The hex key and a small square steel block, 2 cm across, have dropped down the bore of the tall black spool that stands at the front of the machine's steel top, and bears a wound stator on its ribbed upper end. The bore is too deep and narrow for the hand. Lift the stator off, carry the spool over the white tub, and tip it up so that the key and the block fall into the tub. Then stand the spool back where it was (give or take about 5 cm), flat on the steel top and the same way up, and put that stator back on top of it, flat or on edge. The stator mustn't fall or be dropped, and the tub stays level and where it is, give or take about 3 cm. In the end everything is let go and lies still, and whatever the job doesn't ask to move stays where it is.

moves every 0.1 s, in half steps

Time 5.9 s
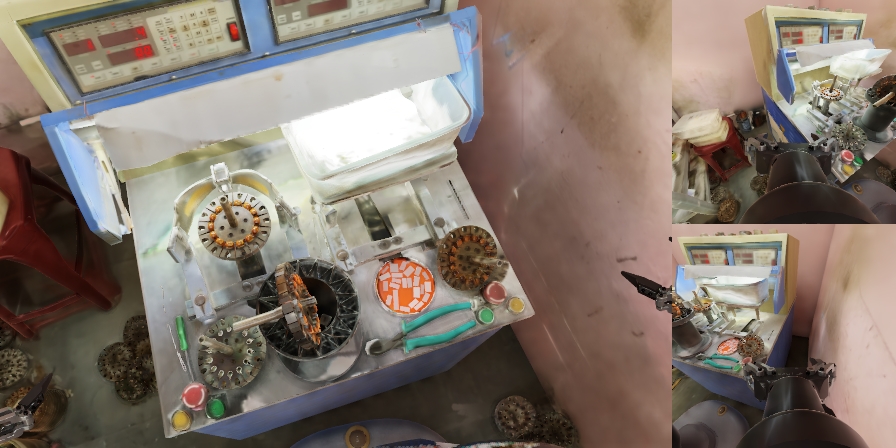C565 R614672315456561566585503553101e635630176 L392670275512559580598503483101e424628136

L505498507502502500500e495502503
L522488526506510503500e481506513
L543476551509522506500e460512527
L570462572515536509500e441518544
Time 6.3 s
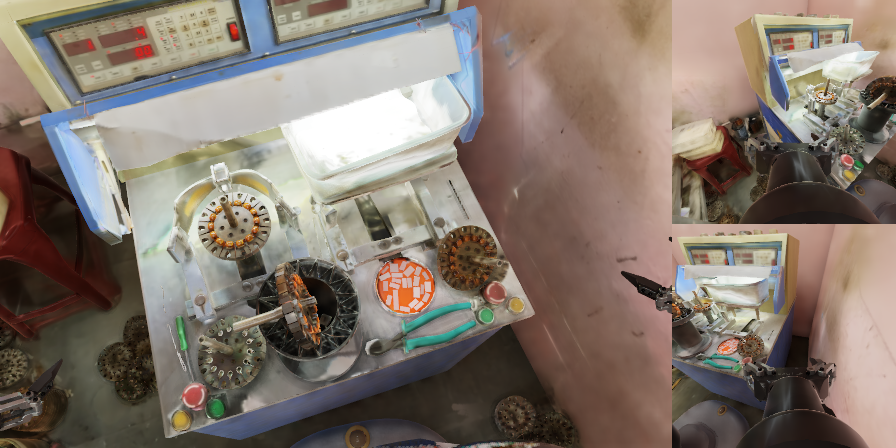C565 R614672315456561566585503553101e635630176 L398666282520556581596507472101e418629141

L594450587519546510500e426518560
L612440590520552514500e417516574
L629432585523558519500e410510589
L649428574526566523500e410498603
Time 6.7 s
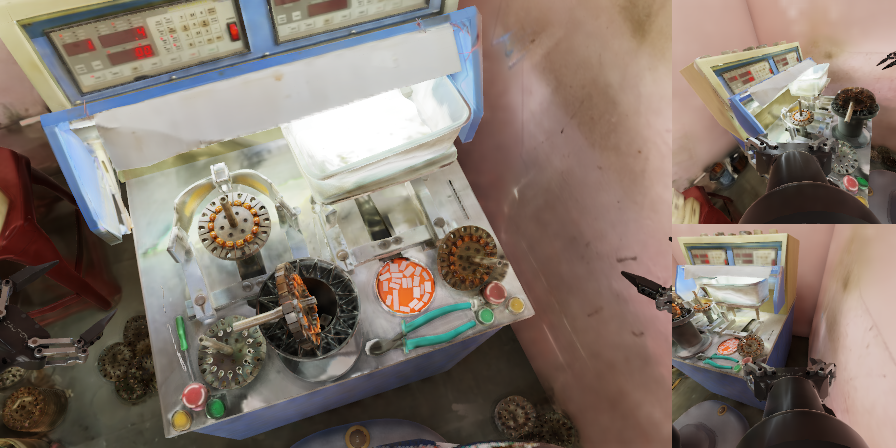C565 R614672315456561566585503553101e635630176 L422653300545547576576524440101e402631157

L660430556525570529500e411484618
L668434537524574533500e417468631
L666444515523576539500e428450635
L658458495524576545500e442432638
